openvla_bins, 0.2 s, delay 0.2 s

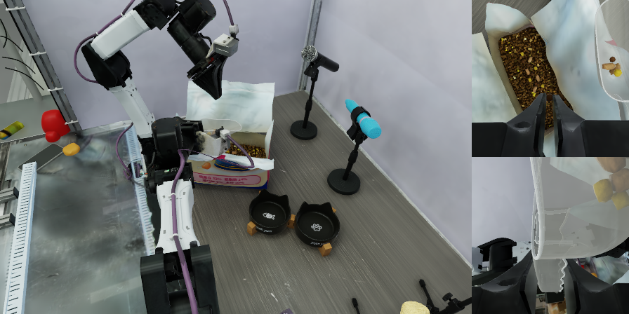R -150 -85 819, 14 -57 81, 11 82 56, 26. L -48 -171 829, 62 74 27, -47 62 -63, 6. Camera 843, 0 -70 -72

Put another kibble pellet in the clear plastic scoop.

128 128 128 128 128 128 0 127 146 114 128 137 133 0
